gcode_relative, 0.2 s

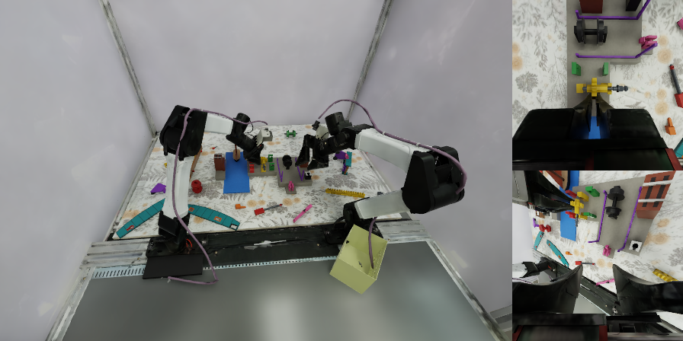R 233 -165 148, 48 52 -71, 16 -85 -51, 61. L 361 -5 66, 1 -74 -68, -100 0 -2, 9. Camera -381 67 707, 73 -6 -69, -8 -100 0

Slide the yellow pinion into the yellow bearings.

T1 G91 G1 X0.0 Y0.0 Z0.0 A0.0 B0.0 C0.0 S60.4
T2 G91 G1 X-0.5 Y0.1 Z0.8 A0.0 B0.0 C0.0 S0.0
